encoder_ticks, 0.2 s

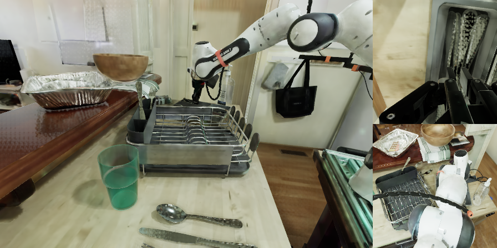R joints -21 55 -1 -66 -13 132 -19, 742 -338 43, 10 -25 -96, -8 96 -25, 11. Camera 397 638 374, 35 -84 -42, -92 -40 4
1805,2669,2036,1296,1899,3545,1828,11

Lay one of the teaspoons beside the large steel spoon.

1805,2682,2034,1307,1898,3560,1831,11
